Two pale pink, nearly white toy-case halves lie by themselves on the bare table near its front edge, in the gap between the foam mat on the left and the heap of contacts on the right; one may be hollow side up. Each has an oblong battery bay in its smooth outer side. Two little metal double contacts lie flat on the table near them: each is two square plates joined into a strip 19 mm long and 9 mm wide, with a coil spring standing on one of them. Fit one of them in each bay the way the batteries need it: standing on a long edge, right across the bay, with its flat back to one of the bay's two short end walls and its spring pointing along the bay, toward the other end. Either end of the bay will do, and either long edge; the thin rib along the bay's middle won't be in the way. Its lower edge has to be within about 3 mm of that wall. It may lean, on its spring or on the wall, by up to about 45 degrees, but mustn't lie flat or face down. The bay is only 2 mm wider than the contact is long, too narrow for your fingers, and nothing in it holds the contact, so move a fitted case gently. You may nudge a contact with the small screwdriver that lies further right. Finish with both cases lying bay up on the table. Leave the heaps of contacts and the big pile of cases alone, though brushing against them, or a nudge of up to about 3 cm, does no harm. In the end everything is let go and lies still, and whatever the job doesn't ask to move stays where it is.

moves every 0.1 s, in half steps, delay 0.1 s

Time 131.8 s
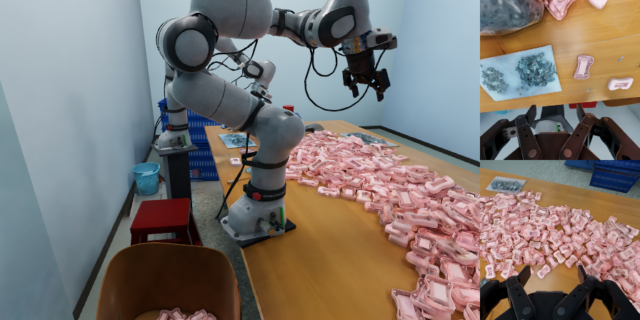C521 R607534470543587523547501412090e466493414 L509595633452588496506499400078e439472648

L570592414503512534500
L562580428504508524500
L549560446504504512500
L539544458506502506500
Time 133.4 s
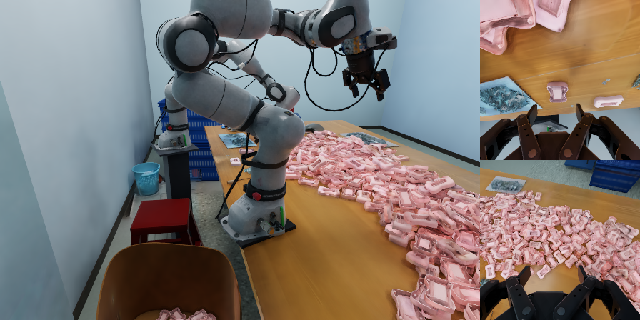C521 R607534470543587523547501412090e466493414 L521614616438578500500500400075e470494647

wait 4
L496484507499498497500
L492470514499496495500
L484434530500492488500
L475400546499490483500
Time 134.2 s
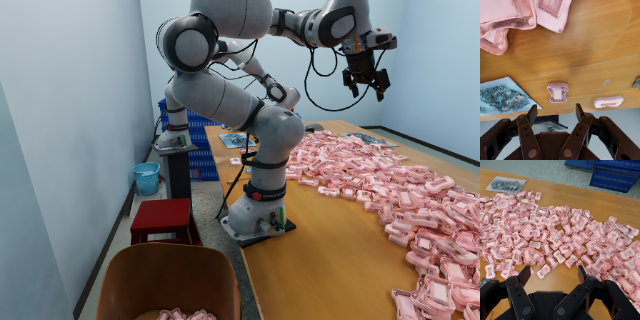C521 R607534470543587523547501412090e466493414 L522614616438579500500501400075e468492647

R498502503500498500500 L457358563500486477500
R496504507499496502500 L441330574499482471500
R485516528495484504500 L429314579498482468500
R472526551493474508500 L423314582498482468500
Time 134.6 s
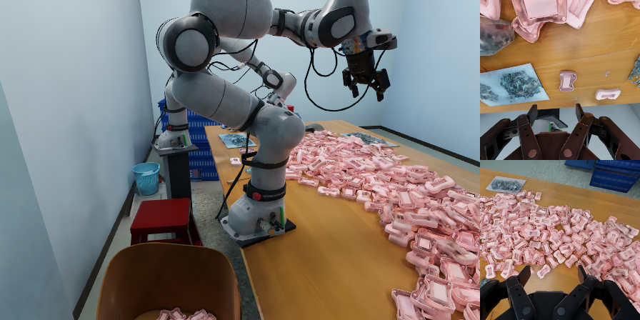C521 R606534470542588523547500412090e466493413 L522596625446584499507503400075e456482649

R452546588489454514500 L419320580498484468500
R437560616486440520500 L423328577498484468500
R425572639482428522500 L426336577496484467500
R420578653480422525500 L430340574496484467500
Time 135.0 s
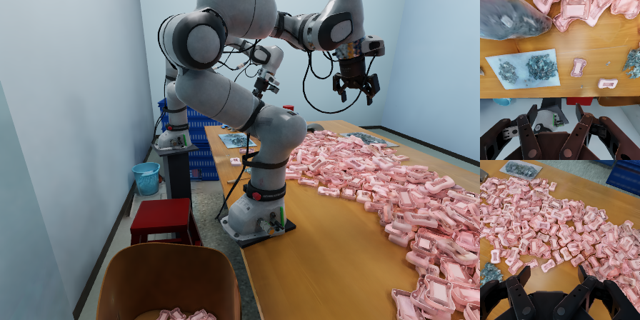C521 R600540481533591526565498424090e472490409 L514568638459591498516505401075e430468647

R418580656477420523500 L429360583497482463500
R418578656475420522500 L426380591499480460500
R424574657473420518500 L416422608502478454500
R427570659472420516500 L407456624505476449500
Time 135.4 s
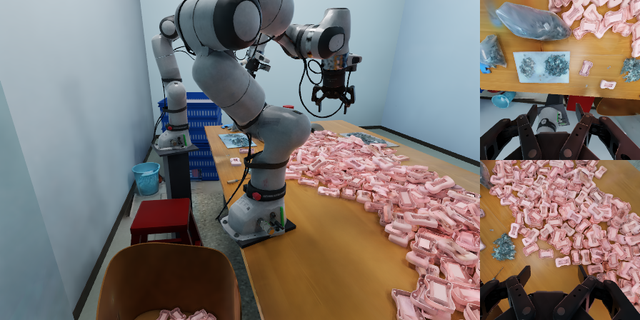C521 R586553502514596523589498455090e488481406 L507546652474597498527505404075e407465643

R431572664469420512500 L403490638509474442500
R432574667470420510500 L399512649514474441500
R431576669477420507500 L400520643518478448500
R430578670485420505500 L407520631516482454500
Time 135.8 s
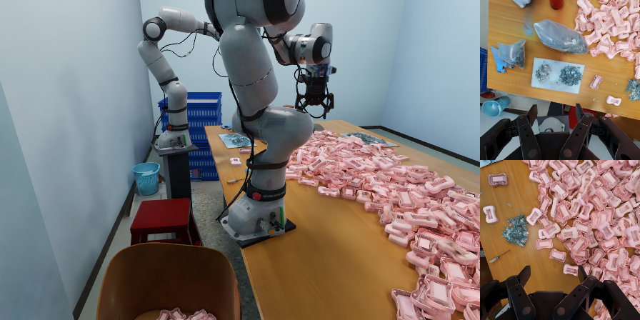C521 R573566525503600509600497499090e508469421 L494541677500600502545502411075e382470636

R428580669500418507500 L426516600513490466500
R423580666515418509500 L443514580510498476500
R419578661529418518495 L462510552505502484500
R418576656539418524495 L477508535502506489500
